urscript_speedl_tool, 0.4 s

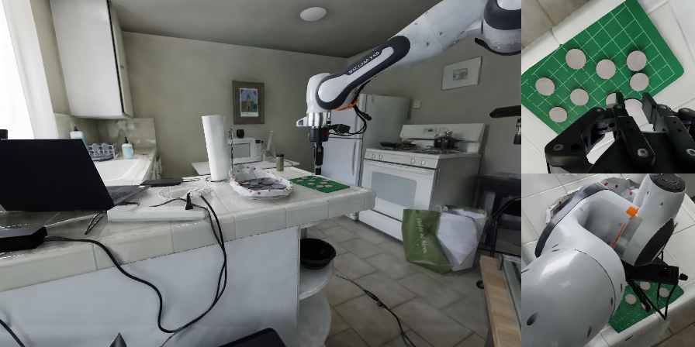R 218 175 833, 2 100 -2, -17 -1 -98, 28. Camera 237, 0 21 98, 100 2 0

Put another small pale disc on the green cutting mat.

speedl(in_tool([0.095, -0.048, 0.014, 0.00, 0.00, 0.00]), a=5)
rq_move(202)
